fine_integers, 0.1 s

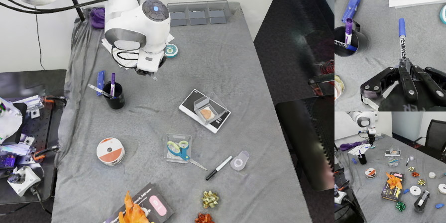R 582 135 161, -10 17 -98, 87 49 -1, 11. Camera 609 -408 894, 3 45 -89, 100 -7 0
58188,13523,16075,-14983,-25580,-1396,1099

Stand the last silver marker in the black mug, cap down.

54052,11609,20359,-16100,-27230,213,0
